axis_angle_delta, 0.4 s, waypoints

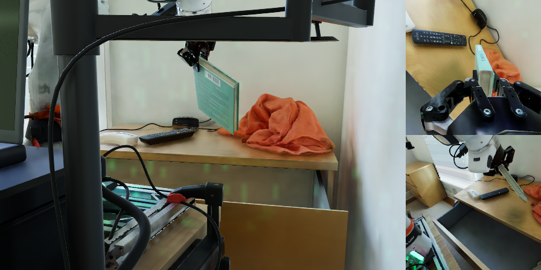R 472 -110 252, 66 18 -73, 71 -48 52, 26. Camera -666 -543 280, 92 34 -19, 35 -94 1

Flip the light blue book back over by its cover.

position: -0.2 1.5 0.3; rotation: 0.46 -0.06 0.88 3.3; gripper: 0.0
